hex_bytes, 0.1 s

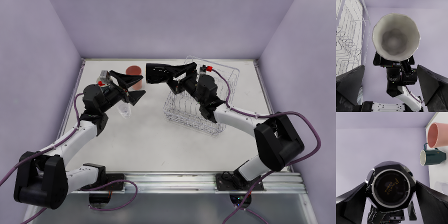R 4 568 501, -60 1 80, 0 100 -1, 75. L -111 574 447, 67 3 75, 0 -100 4, 87. Camera 855, 0 87 49, 100 0 0

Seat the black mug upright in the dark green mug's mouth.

8008008008008008009D07EA815864800800800003
